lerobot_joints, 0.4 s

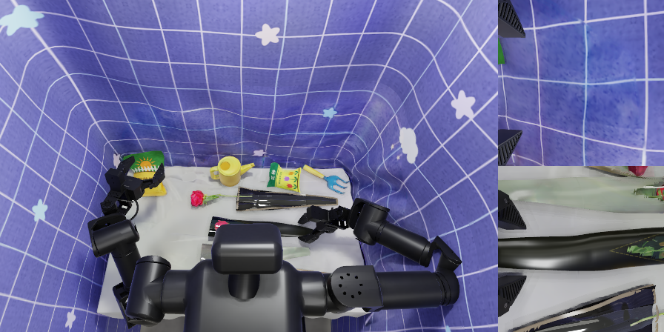R joints -91 -91 124 -130 -31 20 39, 290 -230 23, 3 50 -87, 100 -6 0, 60. L joints 2 14 35 -143 8 63 -44, 485 351 263, 93 -24 -26, -25 -97 -1, 108. Camera -101 -5 1235, 50 -1 -87, 0 -100 1
{"right_j1.pos": -91.1, "right_j2.pos": -90.7, "right_j3.pos": 123.8, "right_j4.pos": -129.8, "right_j5.pos": -30.8, "right_j6.pos": 20.1, "right_j7.pos": 38.7, "right_grip.pos": 56, "left_j1.pos": 2.1, "left_j2.pos": 13.9, "left_j3.pos": 35.1, "left_j4.pos": -142.8, "left_j5.pos": 7.6, "left_j6.pos": 63.1, "left_j7.pos": -43.7, "left_grip.pos": 100}

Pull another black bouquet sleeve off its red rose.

{"right_j1.pos": -90.2, "right_j2.pos": -88.4, "right_j3.pos": 124.6, "right_j4.pos": -128.6, "right_j5.pos": -31.5, "right_j6.pos": 19.5, "right_j7.pos": 36.5, "right_grip.pos": 52, "left_j1.pos": 2.1, "left_j2.pos": 13.9, "left_j3.pos": 35.1, "left_j4.pos": -142.8, "left_j5.pos": 7.6, "left_j6.pos": 63.1, "left_j7.pos": -43.7, "left_grip.pos": 100}
